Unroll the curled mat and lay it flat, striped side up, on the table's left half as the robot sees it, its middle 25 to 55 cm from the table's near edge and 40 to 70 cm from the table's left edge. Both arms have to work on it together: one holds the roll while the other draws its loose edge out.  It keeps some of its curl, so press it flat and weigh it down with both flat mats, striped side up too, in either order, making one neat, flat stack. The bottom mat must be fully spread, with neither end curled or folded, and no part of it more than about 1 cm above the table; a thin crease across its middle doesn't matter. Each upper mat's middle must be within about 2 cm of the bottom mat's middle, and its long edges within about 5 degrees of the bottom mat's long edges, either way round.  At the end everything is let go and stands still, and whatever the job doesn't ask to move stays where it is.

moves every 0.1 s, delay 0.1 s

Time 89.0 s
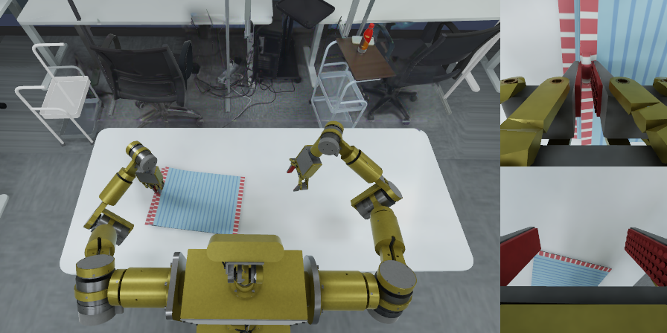C560 R545789392474596492524499403082e621738357 L394823395499600499599501489009e360768339

L496500500
L497500500
L498501500
L498500501
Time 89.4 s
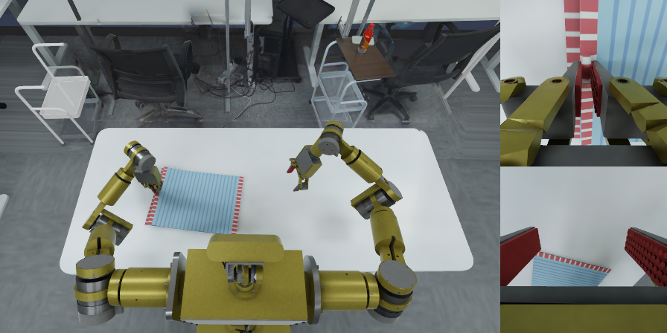C560 R545789392474596492524499403082e621738357 L393823395499600499599501489009e359768338

L497500501
L497500500
L497500500
L498500500
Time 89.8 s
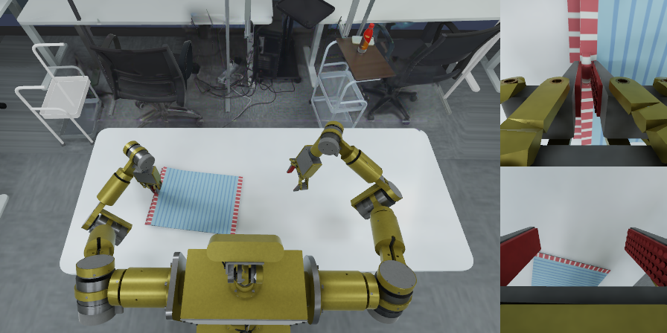C560 R545789392474596492524499403082e621738357 L392823395499600499599501489009e358768338

L498500500
L498500500
L497500501
L497500501
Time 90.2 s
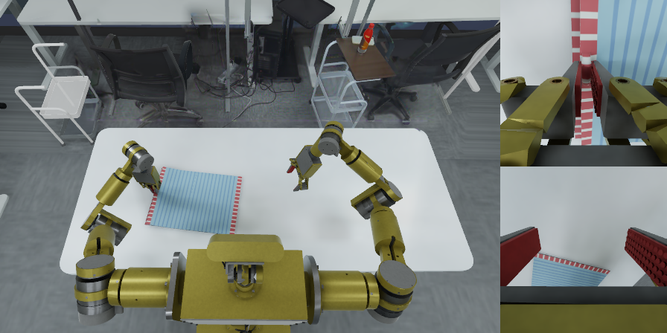C560 R545789392474596492524499403082e621738357 L391823396499600499599501489009e358768338

L498500500
hold
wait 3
L497505500
L494510501
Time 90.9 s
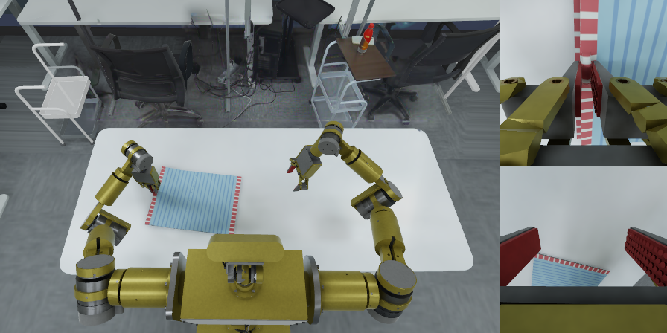C560 R545789392474596492524499403082e621738357 L390824396500600499599500489009e357768337

L494509500
L495510500
L495512500
L496508500
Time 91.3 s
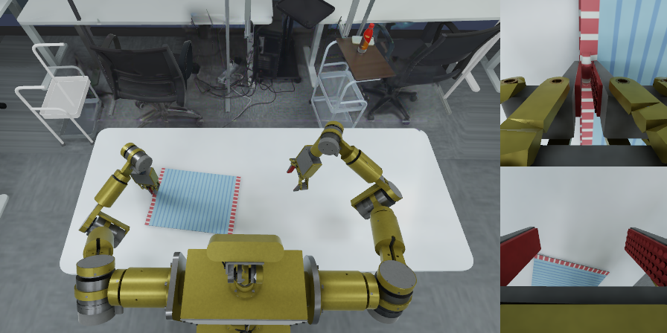C560 R545789392474596492524499403082e621738357 L388828396500600499599500489009e356769336

L498505500
L500505500
L500503500500501500514
L500500500500501500510
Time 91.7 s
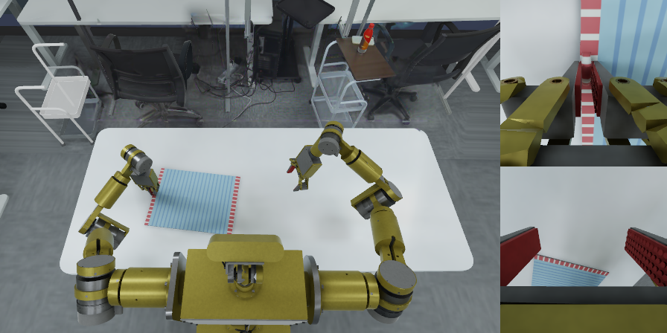C560 R545789392474596492524499403082e621738357 L387830396500600499599500488009e356770335

L500497500500500500509
L500494500
L500482500
L500472500
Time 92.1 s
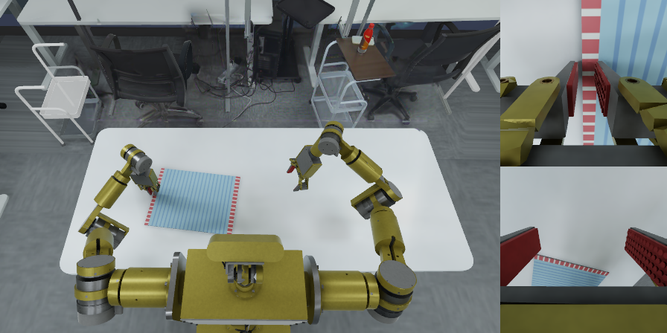C560 R545789392474596492524499403082e621738357 L387827395499600498599500487017e355768336

L494459502501500500523
L488449503501500500523
L485445504500500500517
L485445504
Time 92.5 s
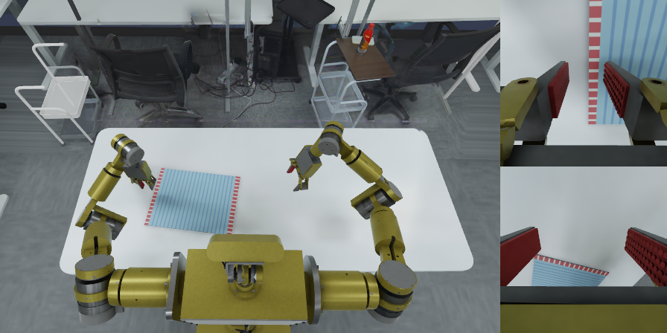C560 R545789392474596492524499403082e621738357 L383807396499600498599500487039e354760341

L492468503
L498491502
L500500500
hold
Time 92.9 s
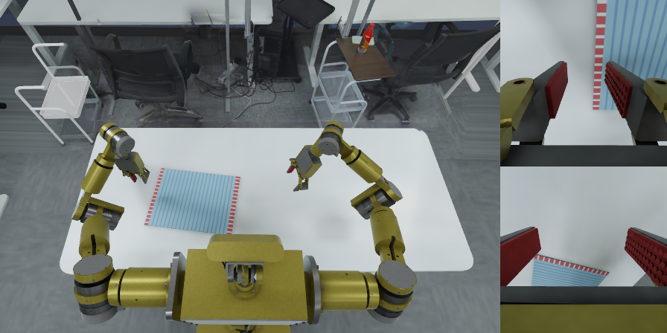C560 R545789392474596492524499403082e621738357 L381799397499600499599500488039e354754343

hold
hold
hold
hold
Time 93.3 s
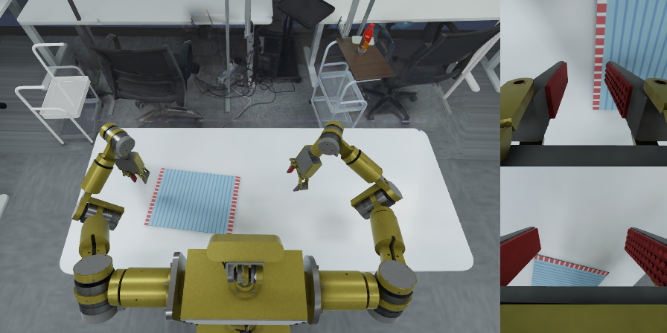C560 R545789392474596492524499403082e621738357 L381799397499600499599501488039e354754343

hold
hold
hold
hold
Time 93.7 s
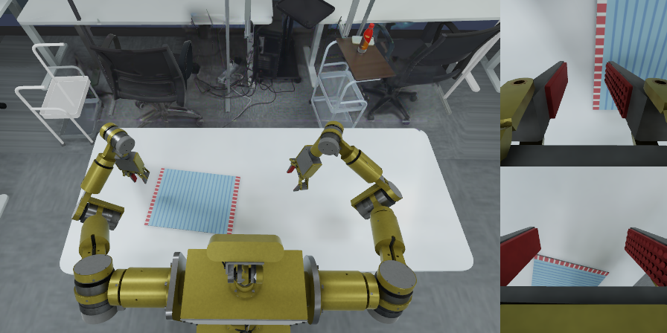C560 R545789392474596492524499403082e621738357 L381799397499600499599501488039e354754343

hold
hold
hold
hold
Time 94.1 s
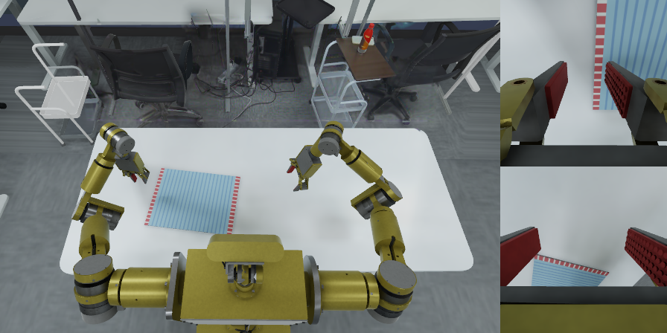C560 R545789392474596492524499403082e621738357 L381799397499600499599501488039e354754343

done
